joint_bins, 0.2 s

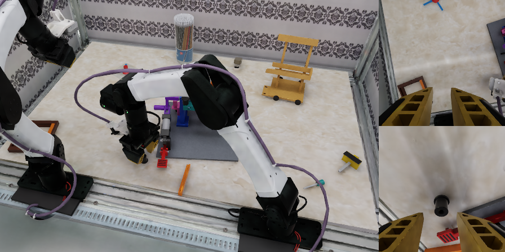R joints 70 128 102 -66 -1 0, 135 90 32, -3 -5 -100, 94 -34 -1, 41. L joints 18 65 76 -78 12 24, 233 334 248, 41 -8 -91, -17 -98 1, 21. Camera -433 -181 755, 69 17 -70, 23 -97 -1

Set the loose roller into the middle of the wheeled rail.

128 129 125 132 128 128 114 128 128 128 128 128 128 57
